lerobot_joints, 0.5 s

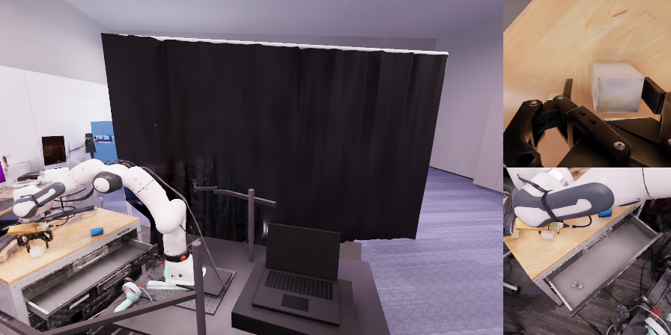R joints 22 37 -5 -83 4 119 63, 676 228 36, -2 0 -100, 73 68 -2, 72. Camera -738 932 755, 31 -92 -24, -95 -32 0
{"j1.pos": 22.1, "j2.pos": 37.5, "j3.pos": -4.8, "j4.pos": -82.9, "j5.pos": 3.6, "j6.pos": 119.1, "j7.pos": 63.0, "grip.pos": 85}

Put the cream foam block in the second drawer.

{"j1.pos": 22.2, "j2.pos": 39.3, "j3.pos": -4.8, "j4.pos": -81.5, "j5.pos": 3.7, "j6.pos": 120.4, "j7.pos": 64.2, "grip.pos": 31}
